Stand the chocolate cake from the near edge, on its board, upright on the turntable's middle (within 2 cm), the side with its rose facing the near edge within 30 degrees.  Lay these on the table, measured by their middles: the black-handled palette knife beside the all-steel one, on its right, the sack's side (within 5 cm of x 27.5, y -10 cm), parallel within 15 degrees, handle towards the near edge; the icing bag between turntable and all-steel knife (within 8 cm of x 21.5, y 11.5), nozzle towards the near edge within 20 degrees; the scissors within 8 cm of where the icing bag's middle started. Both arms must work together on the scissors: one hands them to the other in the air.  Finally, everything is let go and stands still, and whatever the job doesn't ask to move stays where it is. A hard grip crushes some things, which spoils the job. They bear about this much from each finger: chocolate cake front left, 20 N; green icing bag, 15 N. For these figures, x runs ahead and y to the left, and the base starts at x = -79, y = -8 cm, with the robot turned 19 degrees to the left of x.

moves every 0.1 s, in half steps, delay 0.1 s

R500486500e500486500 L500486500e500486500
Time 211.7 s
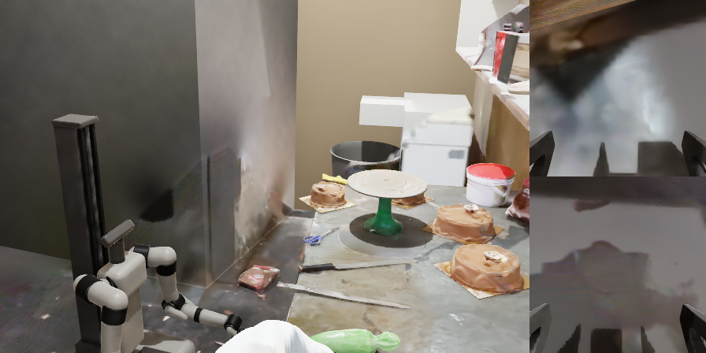C520 R470898632568563461470476408089e361848680 L512905765572568486466517407089e399849794

R498476501e498472501 L497474497e498472501
R498466501e498462501 L497462499e498462501
R498462501e498458501 L497460499e500458500
R498460501e498458501 L499458498e500458500
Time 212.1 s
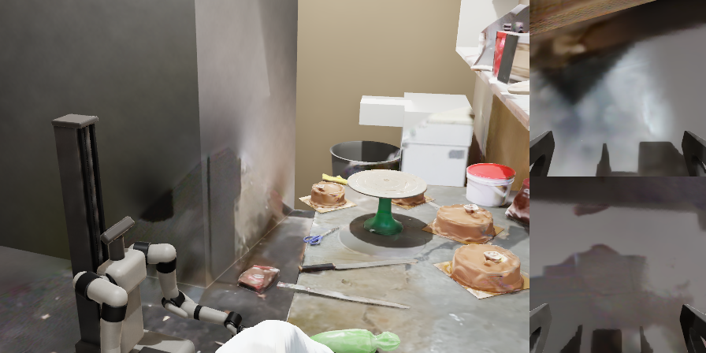C520 R470893632568563461470476408089e361844680 L512900765572568486466517407089e399844794

R496460501e498458501 L499458498e500456500
R498460501e498458501 L497458499e498458501
R498460501e498456501 L497458499e498458501
R498460501e497458499 L497458499e498458501
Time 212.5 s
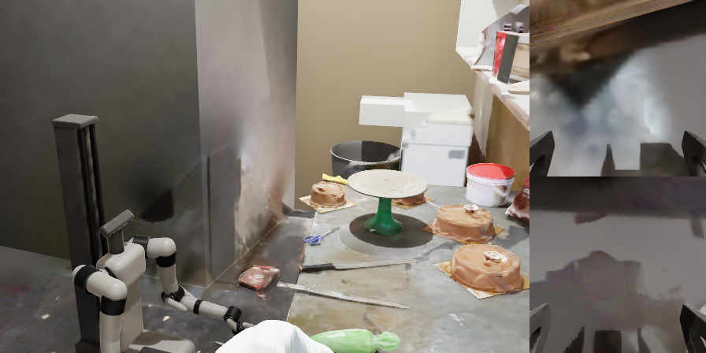C520 R470886632568563461470476408089e361837680 L512893765572568486466517408089e399838794

R496460501e498458501 L497458499e500456500
R496460501e498458501 L497458499e500456500
R498460501e498456501 L499458498e500456500
R498460501e500458500 L499458498e500458500
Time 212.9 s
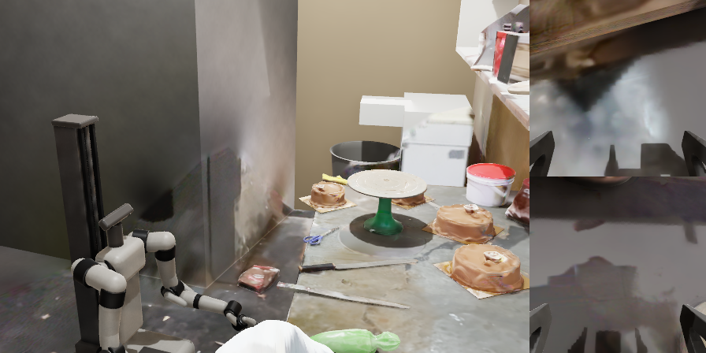C520 R470879632568563461470476408089e361830680 L512886765572568486466517408089e399831794

R498460501e498458501 L497460499e498458501
R498462501e498458501 L497458499e498458501
R498460501e498456501 L497458499e498456501
R496460501e498456501 L497458499e498456501
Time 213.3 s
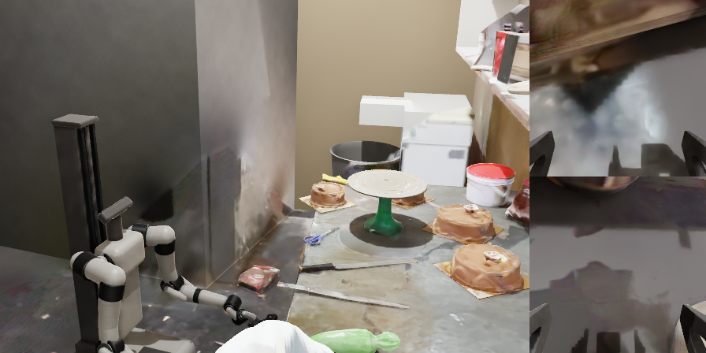C520 R470872632568563461470476408089e361823680 L512879765572568486466517408089e399824794

R498460501e498458501 L497458499e498456501
R498460501e498458501 L497458499e500458500
R498460501e497458499 L499458498e500458500
R498460501e498458501 L499458498e500458500
